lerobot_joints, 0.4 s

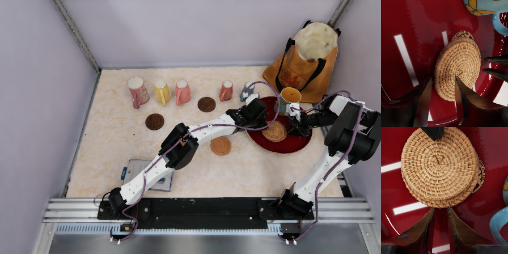R joints -29 115 76 -64 -42 -110, 325 -386 29, 17 67 -72, 97 -26 -1, 19. L joints -57 154 134 -20 -2 -54, 352 -276 29, 44 -62 -65, -19 -77 60, 33. Camera -107 17 855, 49 4 -87, 1 -100 -4
{"right_j1.pos": -29.1, "right_j2.pos": 114.6, "right_j3.pos": 75.5, "right_j4.pos": -63.6, "right_j5.pos": -42.1, "right_j6.pos": -109.7, "right_grip.pos": 22, "left_j1.pos": -57.3, "left_j2.pos": 153.9, "left_j3.pos": 133.8, "left_j4.pos": -20.4, "left_j5.pos": -2.3, "left_j6.pos": -53.9, "left_grip.pos": 37}

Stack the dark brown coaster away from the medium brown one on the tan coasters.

{"right_j1.pos": -29.1, "right_j2.pos": 114.6, "right_j3.pos": 75.5, "right_j4.pos": -63.8, "right_j5.pos": -42.1, "right_j6.pos": -109.7, "right_grip.pos": 21, "left_j1.pos": -57.2, "left_j2.pos": 152.7, "left_j3.pos": 133.1, "left_j4.pos": -20.5, "left_j5.pos": -1.9, "left_j6.pos": -54.0, "left_grip.pos": 39}
